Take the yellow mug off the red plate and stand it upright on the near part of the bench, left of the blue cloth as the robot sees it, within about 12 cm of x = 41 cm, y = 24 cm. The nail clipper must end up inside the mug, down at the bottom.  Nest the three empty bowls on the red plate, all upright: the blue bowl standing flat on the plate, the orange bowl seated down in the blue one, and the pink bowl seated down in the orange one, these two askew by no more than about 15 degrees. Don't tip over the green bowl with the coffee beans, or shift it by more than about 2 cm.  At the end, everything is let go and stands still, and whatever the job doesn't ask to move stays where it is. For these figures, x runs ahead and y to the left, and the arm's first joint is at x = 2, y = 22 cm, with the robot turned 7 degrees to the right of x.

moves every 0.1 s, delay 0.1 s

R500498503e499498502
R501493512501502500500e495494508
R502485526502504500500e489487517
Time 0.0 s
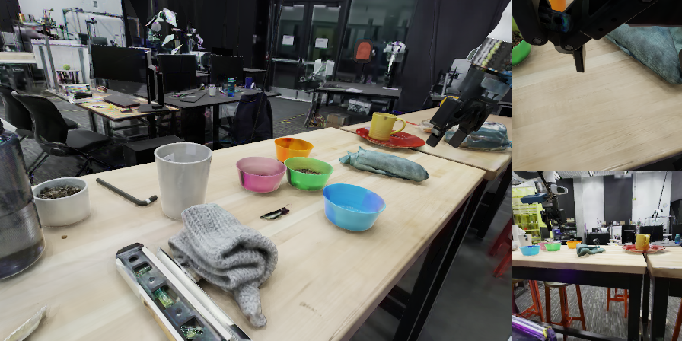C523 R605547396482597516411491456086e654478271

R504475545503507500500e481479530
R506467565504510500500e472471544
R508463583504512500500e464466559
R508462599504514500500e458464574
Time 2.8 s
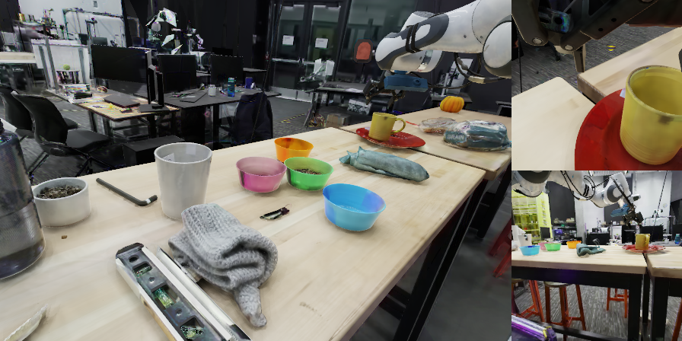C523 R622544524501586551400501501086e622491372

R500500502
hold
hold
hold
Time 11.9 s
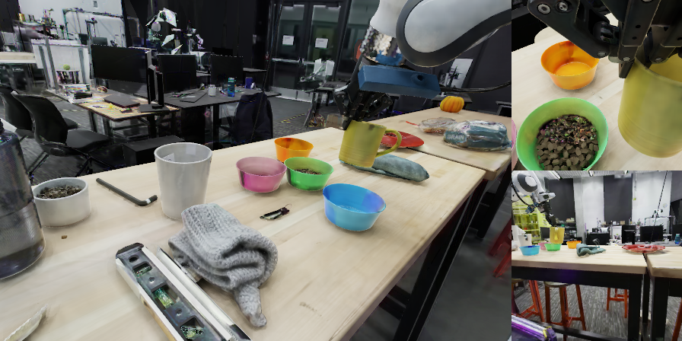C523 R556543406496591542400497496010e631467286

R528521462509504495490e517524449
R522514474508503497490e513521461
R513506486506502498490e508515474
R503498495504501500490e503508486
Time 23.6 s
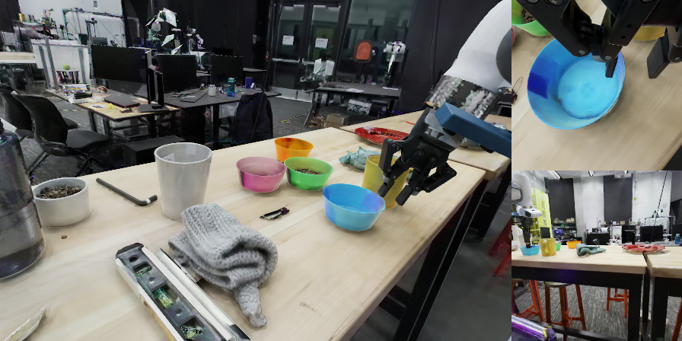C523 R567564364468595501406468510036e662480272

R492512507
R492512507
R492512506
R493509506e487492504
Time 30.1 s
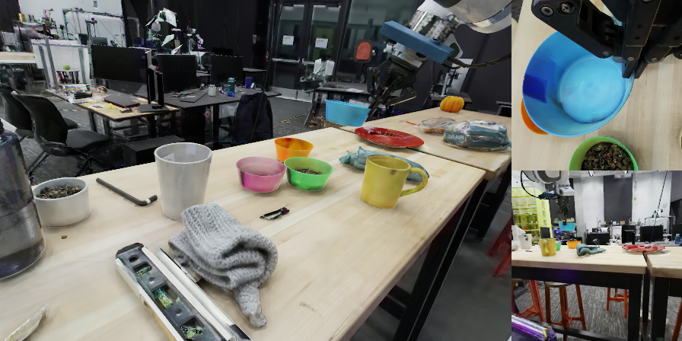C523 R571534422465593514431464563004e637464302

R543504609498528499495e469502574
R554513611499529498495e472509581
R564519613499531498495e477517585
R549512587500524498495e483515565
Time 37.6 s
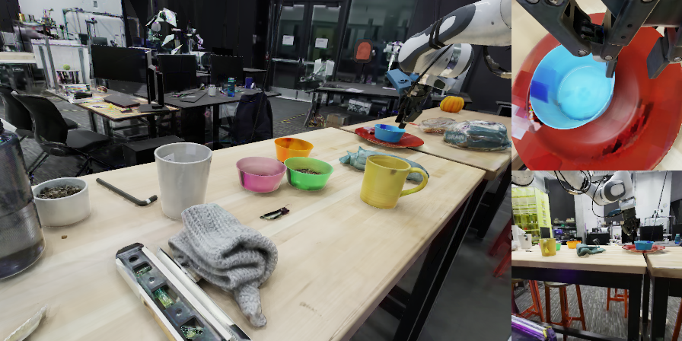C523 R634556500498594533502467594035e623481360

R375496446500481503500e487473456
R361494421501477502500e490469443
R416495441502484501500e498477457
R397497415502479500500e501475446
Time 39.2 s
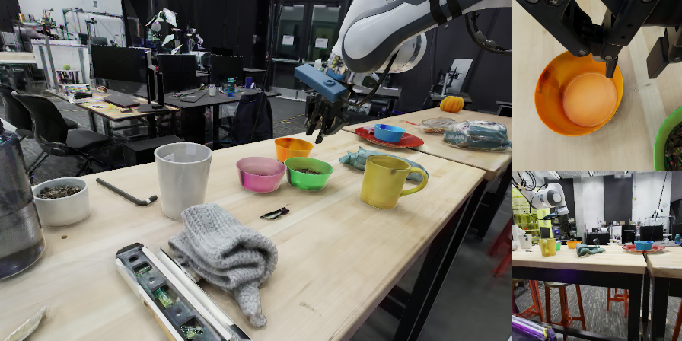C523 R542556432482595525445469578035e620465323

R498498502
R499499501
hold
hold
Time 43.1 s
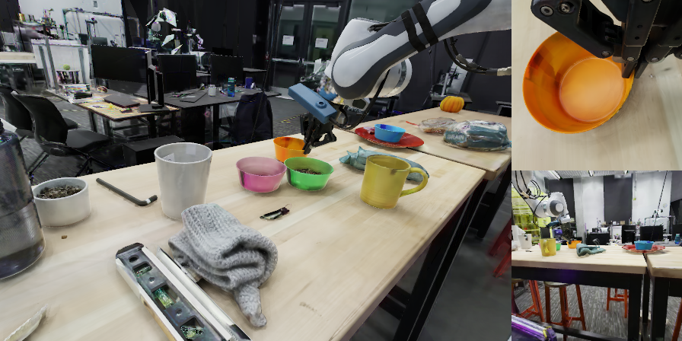C523 R539568436480594526445467577005e616467330

R501501498
R501501498
R501501498
R501501498
R501501499
R501501499
R501501499
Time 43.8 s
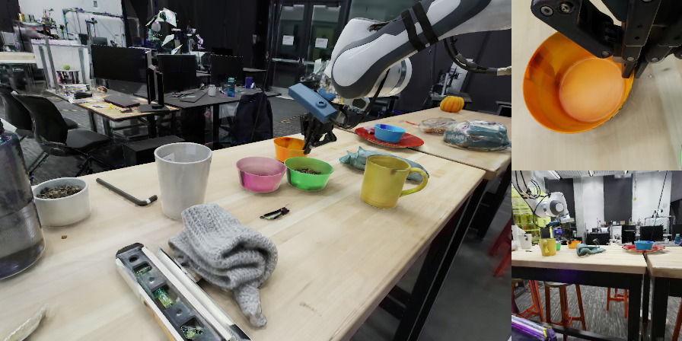C523 R539568436481595526445468577005e616467330

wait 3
R501492499
R501483499
R501470499
R500458500
R499460502
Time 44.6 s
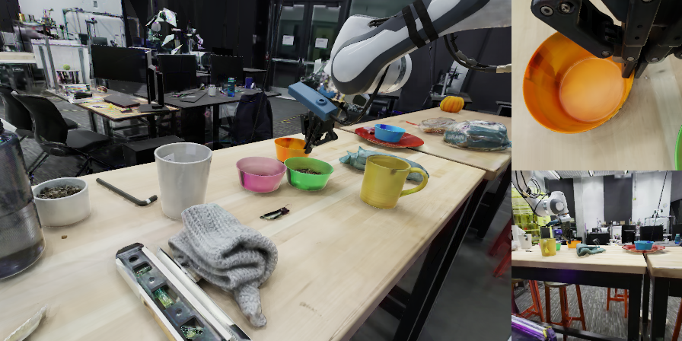C523 R540566435482595524444470577005e616466329

R499467502503501501495
R499478502503501501495
R499485503503501501495
R499487504503501501495
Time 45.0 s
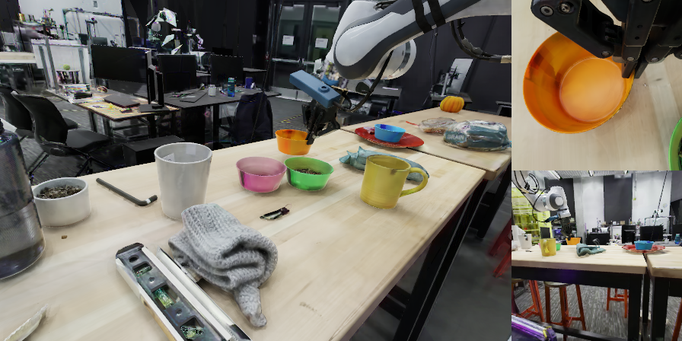C523 R540561435482596523444471577005e618466327

R499487504503501502495
R499488504503501501495
R500490503503501501495
R500494502
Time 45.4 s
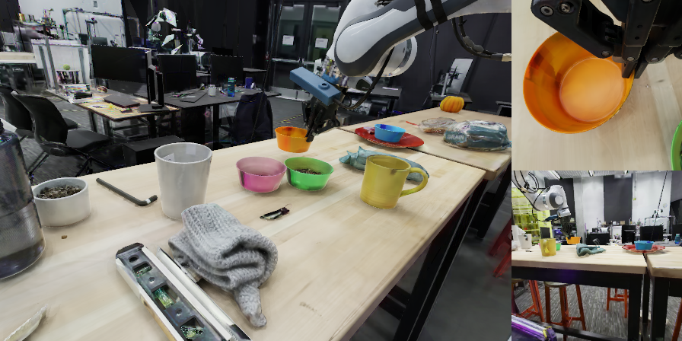C523 R540558435482595525444469577005e618466327

R500498502
hold
R500503501
R500503501
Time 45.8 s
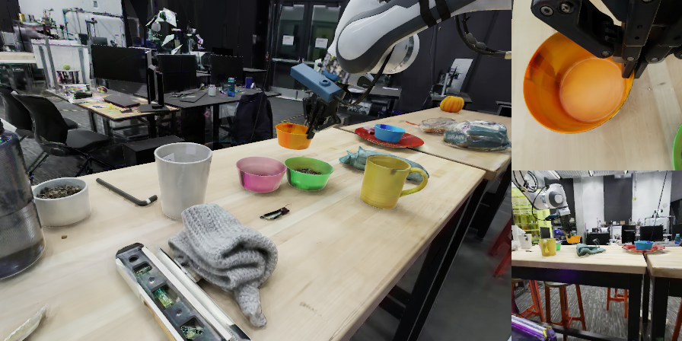C523 R540557436481595526445468577005e618465326

R500503500
R499503500
R499502500
hold
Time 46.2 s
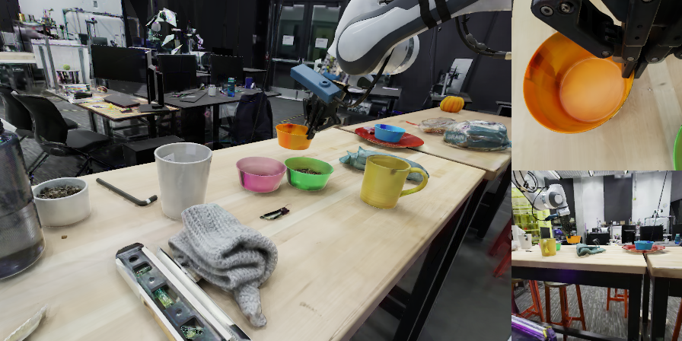C523 R540557436482595526445468577005e618465326

hold
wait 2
R503499506500501500495e499501503
R512496522499504501495e497502510
R526491545499509501495e495505520
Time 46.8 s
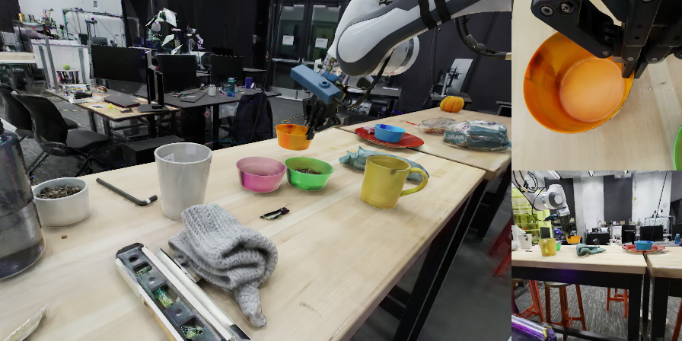C523 R540557436481595527445468577005e618466326

R545485573498514501495e493509533
R564481595497518501495e491514547
R583480609495522501495e492520558
R562486581495516501495e493517548
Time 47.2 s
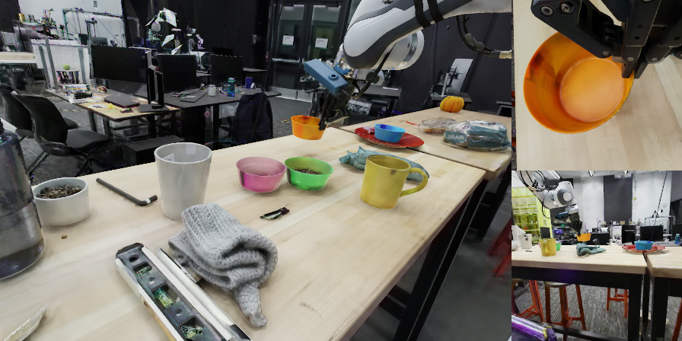C523 R555553455485594531458466584005e618467332

R572487582494516502495e496522554
R585486582494517502495e501527558
R609482588494520502495e508532564
R585486567495514501495e507527551
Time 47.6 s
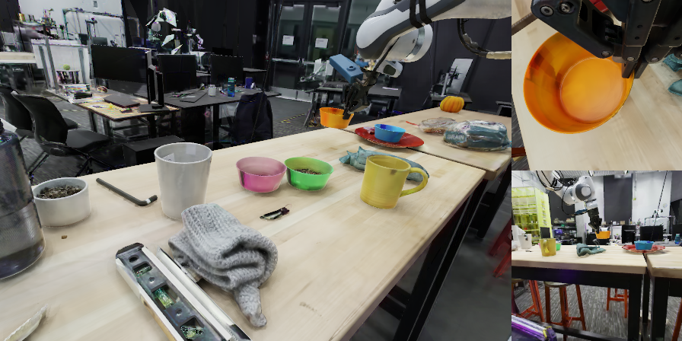C523 R581548480491594532477467592005e618472345

R591488562496513501495e511531552
R591490553496513501495e514533550
R599489549496513501495e519536550
R599490542496512501495e522536547
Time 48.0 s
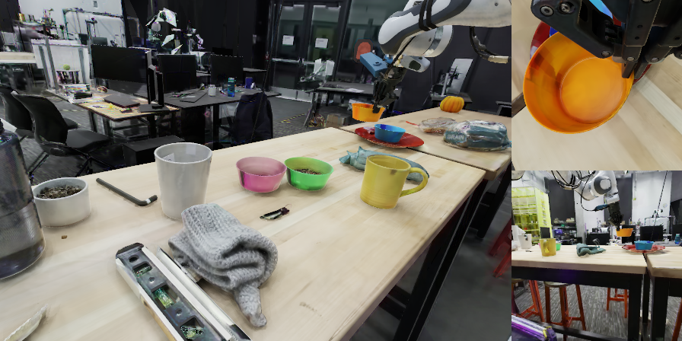C523 R613544498498595531494469595005e623479358

R582492532497509501495e520534540
R552495522497505502495e514527530
R521497513497501502495e507519521
R501498507497498502495
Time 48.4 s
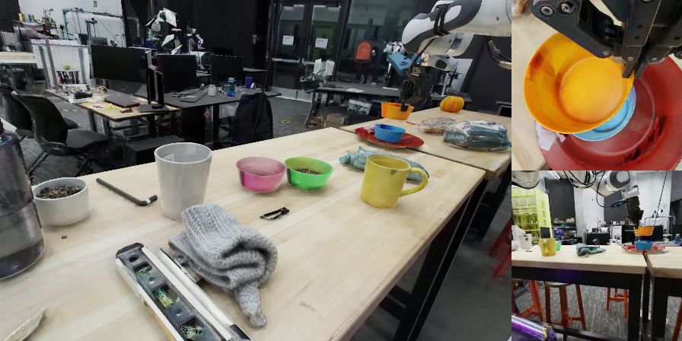C523 R640543506503595531507469595005e628485367

R493497503498496502495
R493497501498497502495
R494497499498497503495
R495498498497497503495
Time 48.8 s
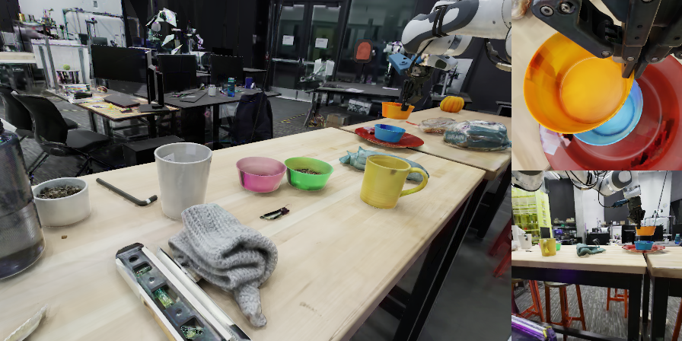C523 R640542508503595531507469595005e629487369

R497499499498497502495
hold
R502501501
R502501500
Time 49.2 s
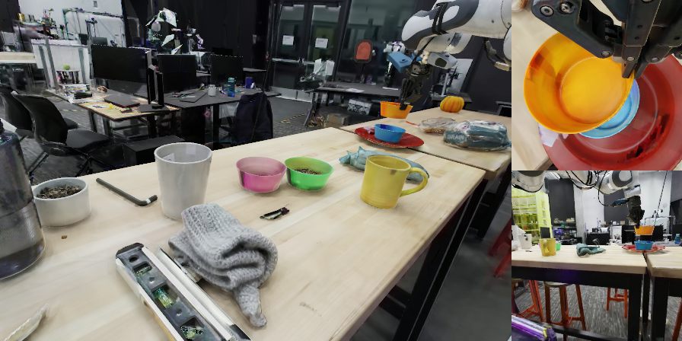C523 R639542508500596529505471596005e629488369

hold
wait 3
R500513498
R500524498499500501495
R500529498
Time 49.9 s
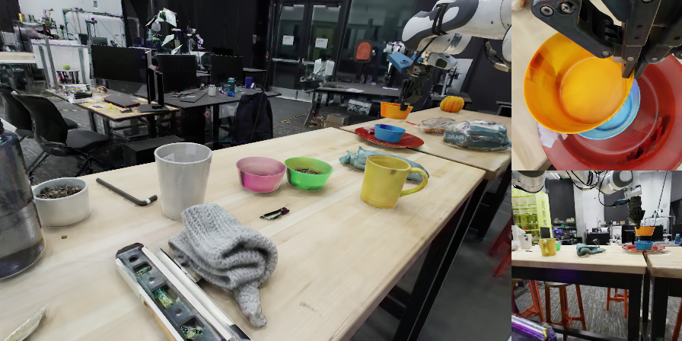C523 R639543508500596528505472596005e629489370

R500531500
R501527502
R500523502
R499519501
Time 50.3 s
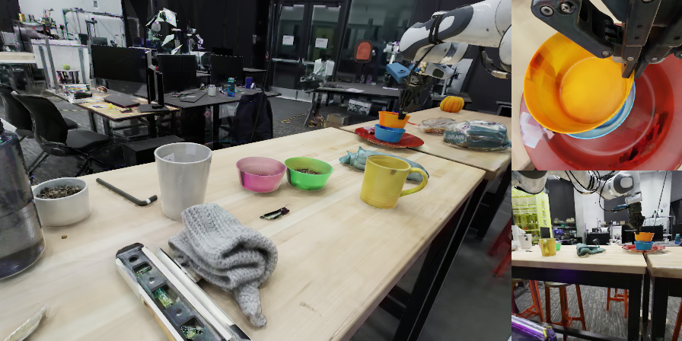C523 R640551507499597526505474597005e629490371

R499515501
R498512501
R498511501
R497512501
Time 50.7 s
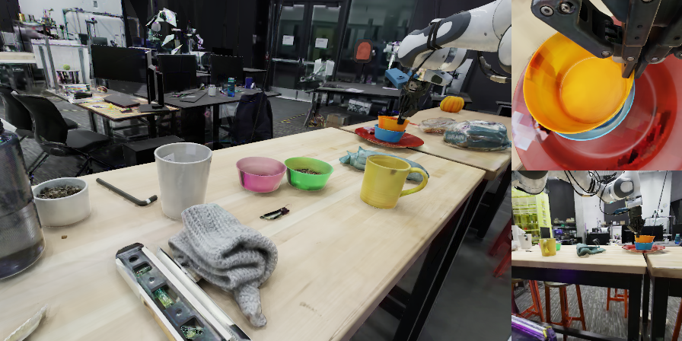C523 R640556507499597526505474597005e629490371

R497512501
R497512501
R496509501
R496506501
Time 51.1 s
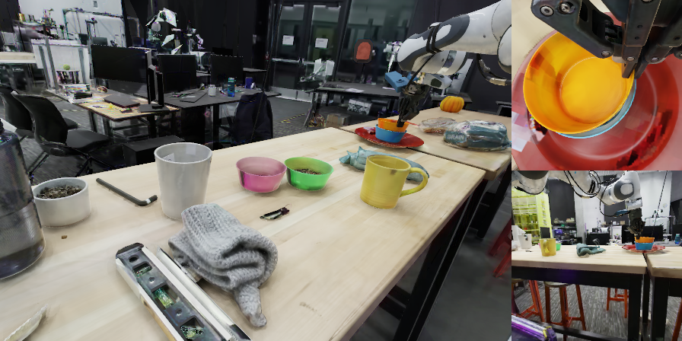C523 R641558507499597526506474597005e629490371

R496504501
R496503501
R496502500
R497500498
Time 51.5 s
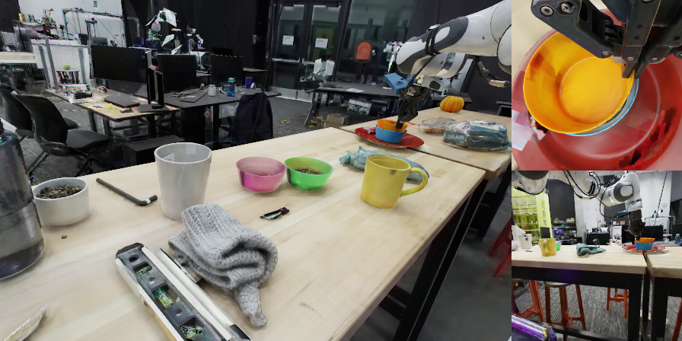C523 R640559508499596527505473596005e629490371

R498499496
R499499496
R499499497
R500499498
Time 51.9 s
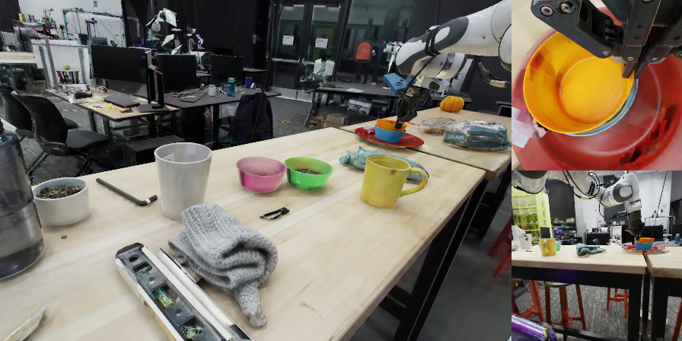C523 R639560508499596528505472596005e629489371

hold
hold
hold
R501499501499500499523
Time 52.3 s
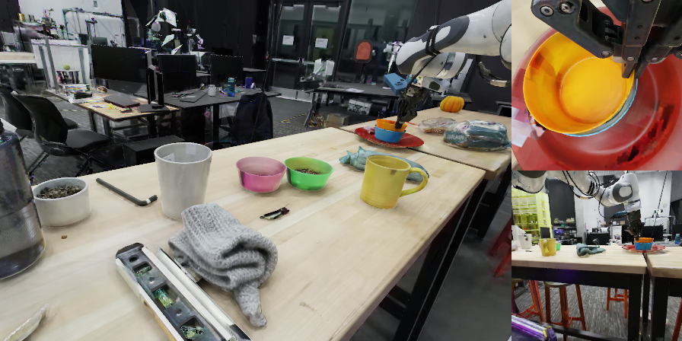C523 R639560507499596528505472596005e629489370

R501499501499500499523
R501488497499500499528
R501477494499500499519
R502463490499500499511
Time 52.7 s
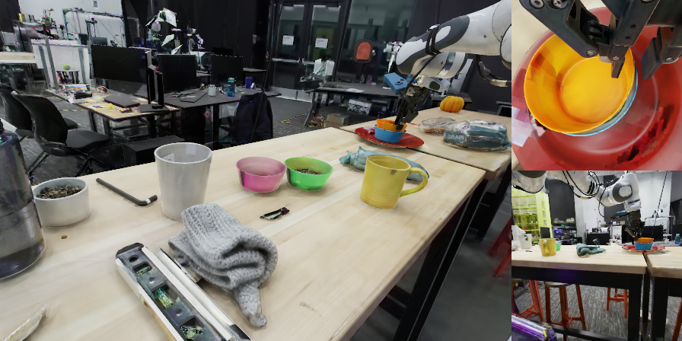C523 R639559507499596528505472596029e629488370

R502453485
R503463487
R503478491
R504493495
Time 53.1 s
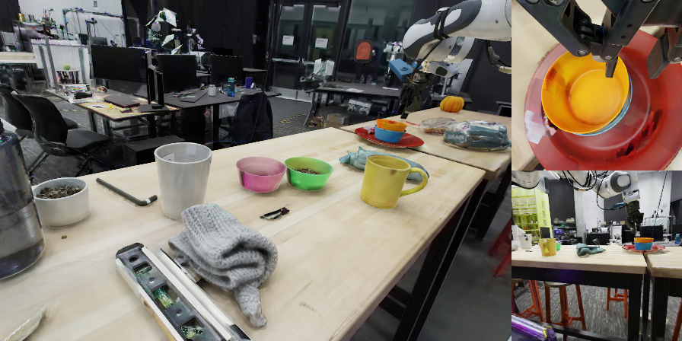C523 R639547505498596529505471596036e629485366

R505502498498501498500
R505505499498501498500
R505505499498501498500
R504504500
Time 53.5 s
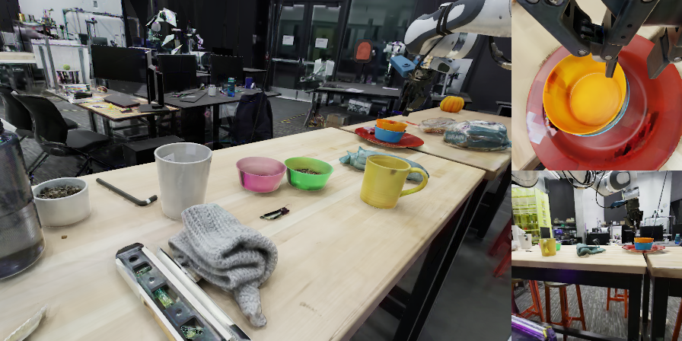C523 R639545504498596529505471596036e629484365

R502503501
R501501502
R500499502
R500498502
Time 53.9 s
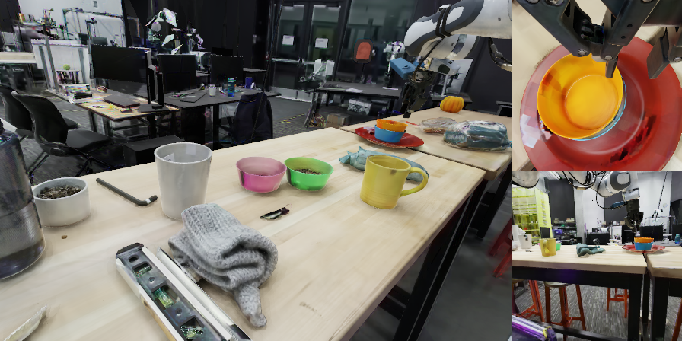C523 R640547503500596528504473596036e629485366

R500498502
R500498502
hold
hold
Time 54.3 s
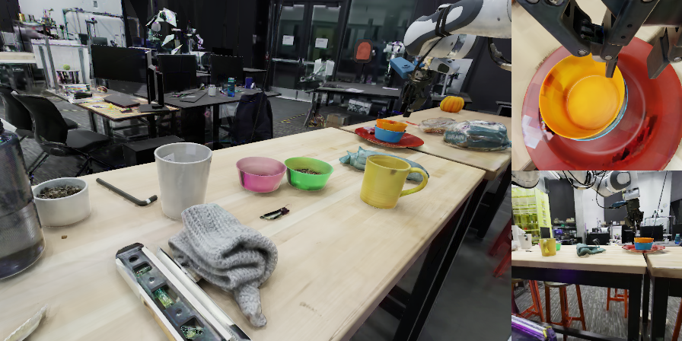C523 R640546504500596528505472596036e629485366

hold
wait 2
R492500498500499500500e498498498
R468499493500496502500e494493492
R433498483500492503500e487485482
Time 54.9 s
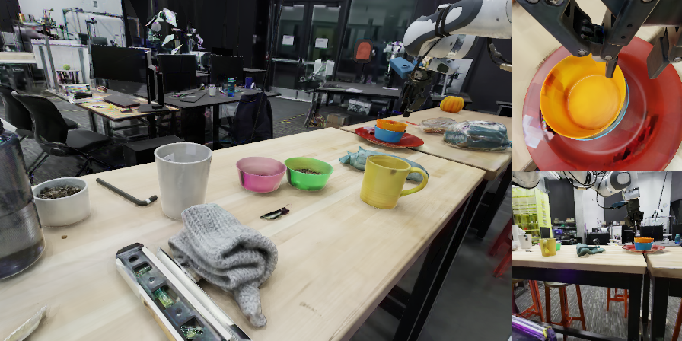C523 R639546504500596528505472596036e628485366

R392497468500488505500e481475468
R356495445500483506500e476465452
R389494449501487505500e483468455
R378494429502484505500e485463443
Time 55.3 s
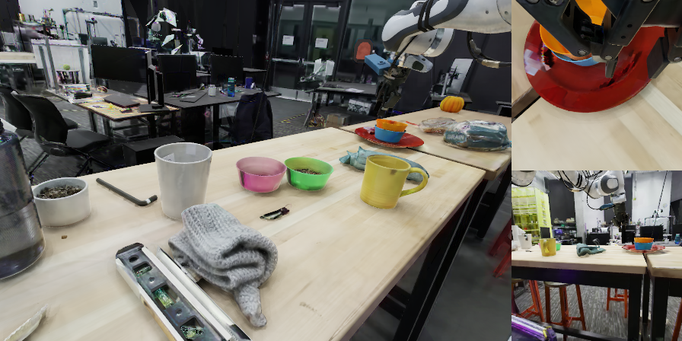C523 R608546498492596525494474596036e622482362

R368497405503480504500e489461431
R401500419503484503500e495468442
R387502393503481502500e497467430
R432503420503487501500e503475446
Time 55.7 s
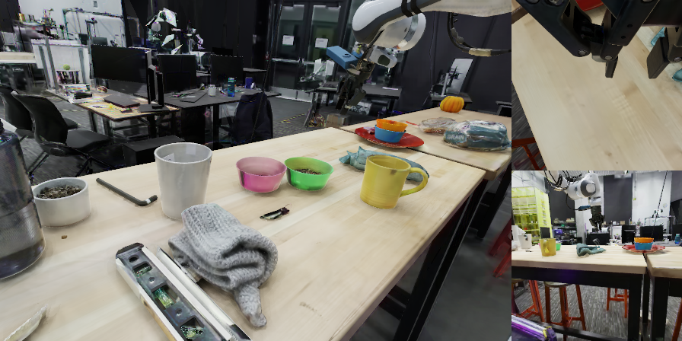C523 R569544477484596523478474594036e617474349

R418506392504483501500e506474434
R411511366505479500500e511475424
R433510389505483500500e511480436
R437514371506481499500e518482429
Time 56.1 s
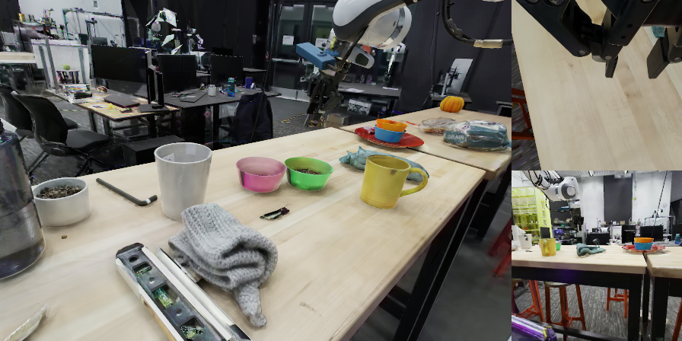C523 R540546448480596520461473588036e615468335

R453518367508481498500e524485426
R474516400507486498500e521489441
R482519397508486498500e525492440
R493520406508486498500e527495444
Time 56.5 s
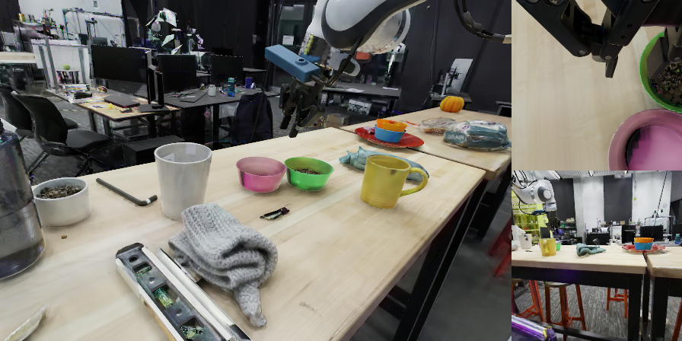C523 R521550412478596519445472579036e618465319

R498521414508487498500e526498449
R503517434508490499500e523499458
R508510462507495500500e518500470
R510506485505498501500
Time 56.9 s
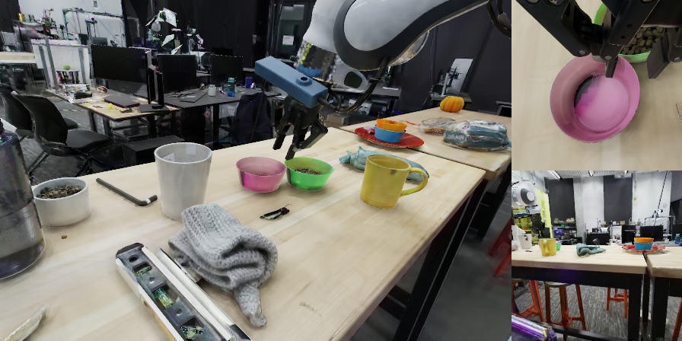C523 R517555388479596520434471570036e623464308

R509504497504499502500
R506503500503500502500
R505503500503499502500
R505503500503499502500
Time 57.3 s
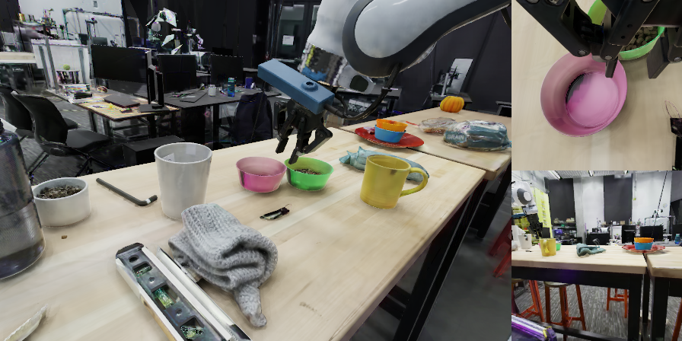C523 R518555386479595521434470569036e625464306

R505503499503499502500
R505501499
R503500499
R501499500
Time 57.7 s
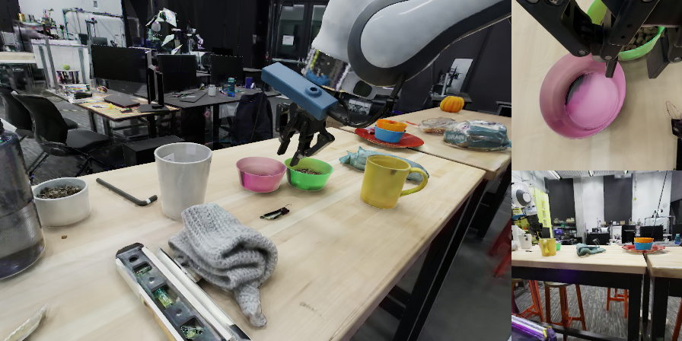C523 R519556386477595523434468568036e626464304

hold
hold
hold
hold
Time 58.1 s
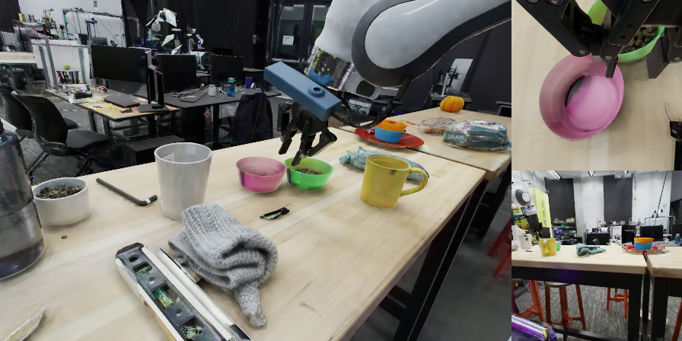C523 R519556386477594524434467567036e626464303

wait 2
R498501500
R498501500
R498501500
R498500500
hold
R498499500
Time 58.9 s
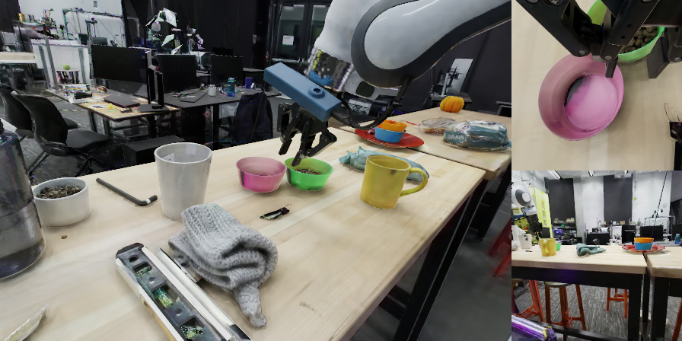C523 R519556386477594524434467567036e626464303

R498499500
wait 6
R497510501
R495519503
R494521504
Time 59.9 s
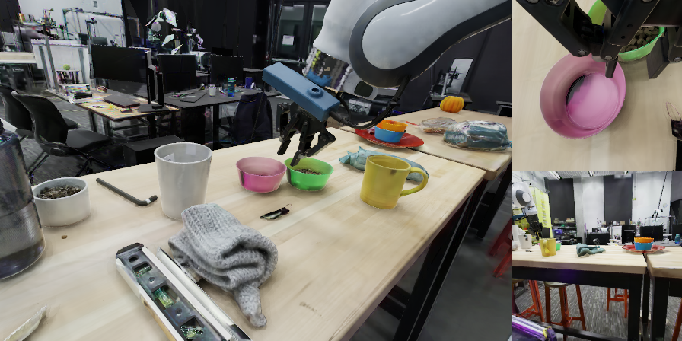C523 R519557386477594524434467567036e625464304

R494523505
R496521505
R497518504
R498515504
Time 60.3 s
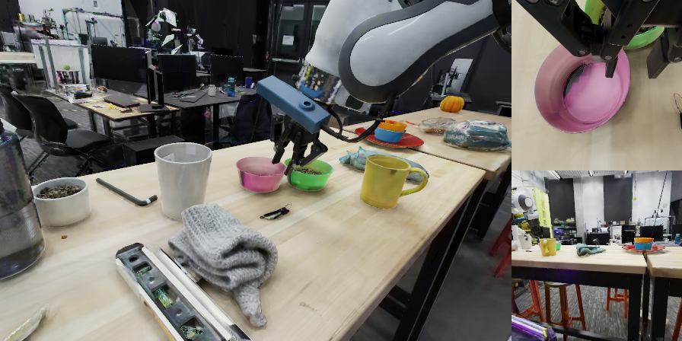C523 R516563387476595522433468567036e622464308

R500511503
R500510503
R501510503
R500510503
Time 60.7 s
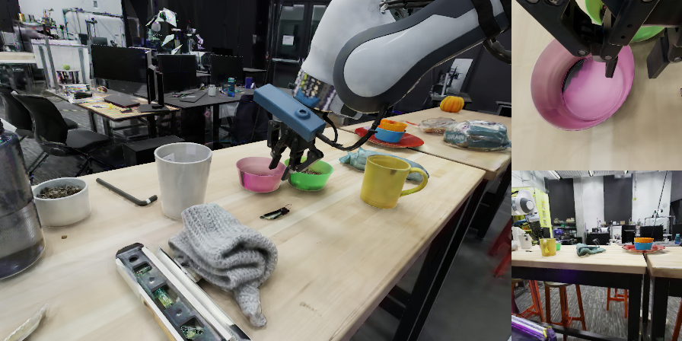C523 R515566388476595521433468567036e620464311

R500511503
R501509502
R502506501
R503504501
